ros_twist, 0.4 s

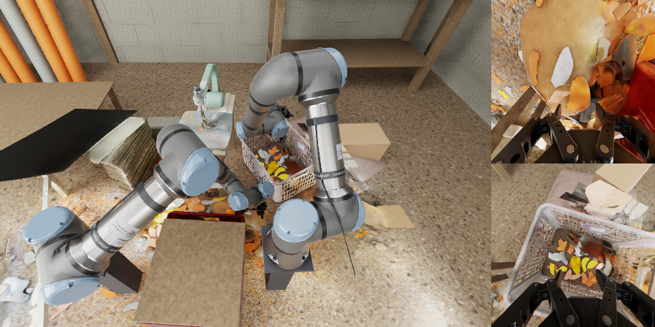R 654 -386 -200, 22 -22 -95, -71 -71 0, 72. L 293 -138 -375, 12 51 -85, -99 4 -12, 75. Camera -309 -191 738, 64 -2 -77, -2 -100 0

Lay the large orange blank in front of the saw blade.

right_twist: {linear: {x: 0.000, y: 0.000, z: 0.000}, angular: {x: 0.00, y: 0.00, z: 0.00}}
right_gripper: {position: 0.072}
left_twist: {linear: {x: 0.000, y: 0.000, z: -0.001}, angular: {x: 0.02, y: 0.00, z: 0.00}}
left_gripper: {position: 0.067}
